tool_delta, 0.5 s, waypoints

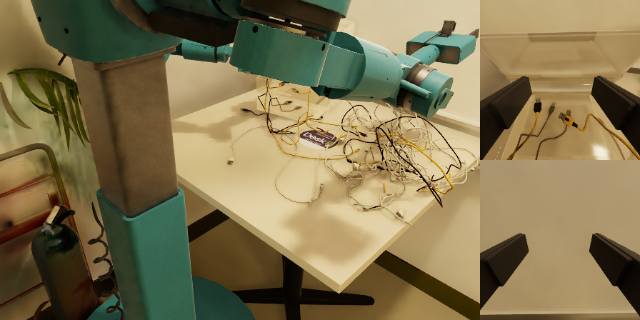R 609 298 1140, 74 -15 66, 65 -11 -76, 71. L 185 440 1322, 47 46 75, 85 1 -53, 71. Camera 616, 0 53 85, 100 0 0

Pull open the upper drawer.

R500500500500500500501 L498501537500500500501
